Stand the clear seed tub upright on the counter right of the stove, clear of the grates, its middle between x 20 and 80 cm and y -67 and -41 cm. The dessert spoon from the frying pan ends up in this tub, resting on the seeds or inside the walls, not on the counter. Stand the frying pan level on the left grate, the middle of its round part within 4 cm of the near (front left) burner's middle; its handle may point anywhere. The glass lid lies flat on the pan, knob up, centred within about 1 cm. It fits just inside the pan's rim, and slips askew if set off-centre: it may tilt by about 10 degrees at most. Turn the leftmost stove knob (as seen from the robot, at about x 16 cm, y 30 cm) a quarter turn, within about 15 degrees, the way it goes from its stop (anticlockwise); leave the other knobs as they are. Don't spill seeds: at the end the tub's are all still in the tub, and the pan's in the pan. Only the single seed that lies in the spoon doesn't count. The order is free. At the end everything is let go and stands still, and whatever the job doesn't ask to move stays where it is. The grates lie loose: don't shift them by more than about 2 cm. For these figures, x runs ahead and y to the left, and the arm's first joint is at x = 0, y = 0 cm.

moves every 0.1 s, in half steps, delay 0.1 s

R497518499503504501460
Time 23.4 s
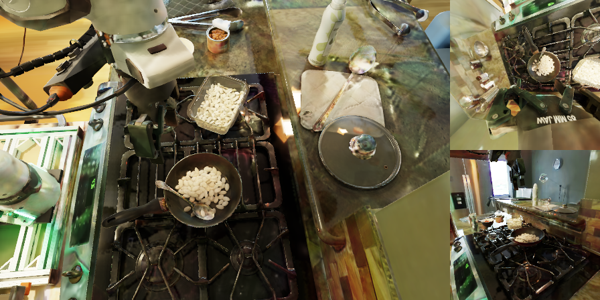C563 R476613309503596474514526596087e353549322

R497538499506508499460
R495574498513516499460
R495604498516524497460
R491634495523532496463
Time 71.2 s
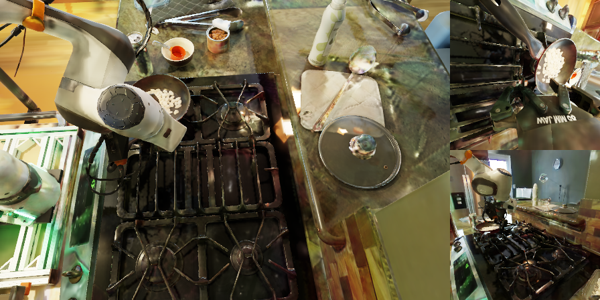C563 R459669355498590544480456588067e359549322

R632406448480512476500
R655424453481512478500
R671438455481514478500
R683448458481514478500
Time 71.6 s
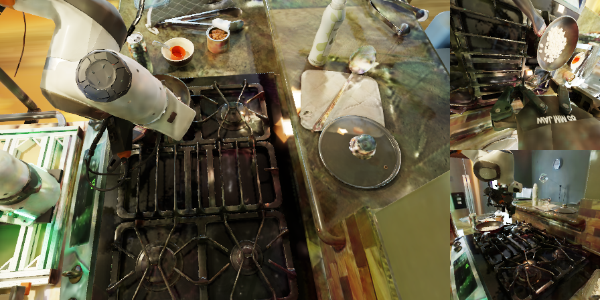C563 R475651348514591538479465591067e355549322

R691454461479514479500
R694456462481514478500
R699460464481514478500
R702464465482514475500
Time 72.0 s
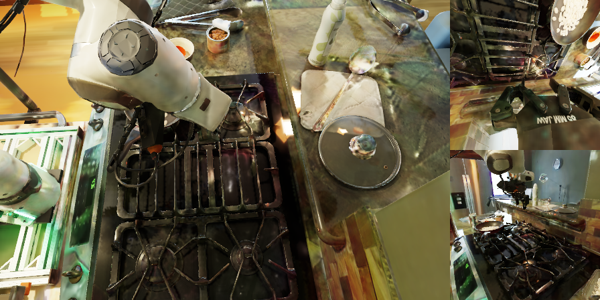C563 R499640341528591530481475595067e366549322

R705472468482514475500
R708480469482512475500
R712490469482512475500
R715496470484512474500
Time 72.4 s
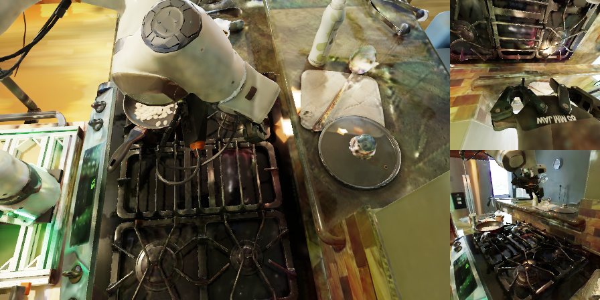C563 R524633336541589520484485598067e382553321

R717506469486514474500
R718514466486514474500
R702518469487512475500
R685520477487510477500
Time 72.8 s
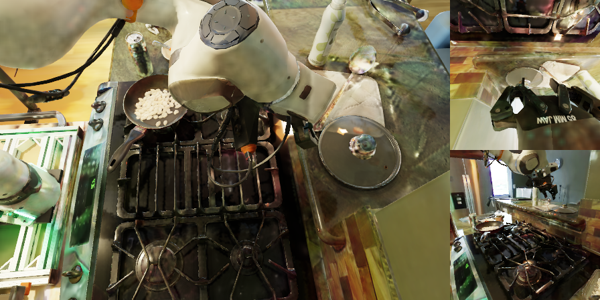C563 R550631329552585511489493599067e399560320

R650520491489508481500
R618516499491506484500
R582512506492504488500
R555510510494502492500
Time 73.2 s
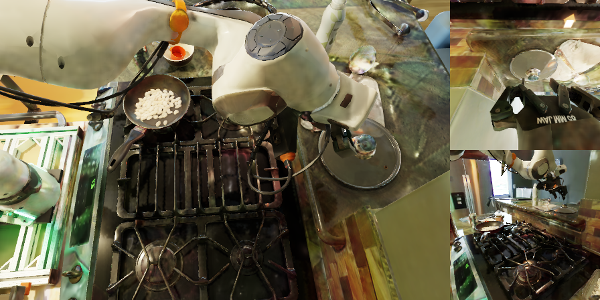C563 R568633326558581506492498600067e413570320

R537508509495502494500
R528510509496502495500
R524512509496502495500
R521514508496502495500
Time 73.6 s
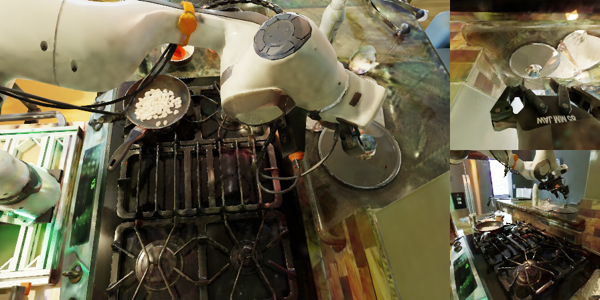C563 R571632326560580506492498600067e415572320

R519516509
R516512506
R510506502
R504500498
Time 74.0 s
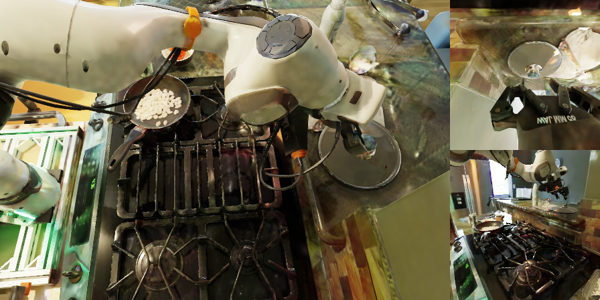C563 R574634327561579504493500600067e417574321

R498494496
R497494497
R495496498
R494498501
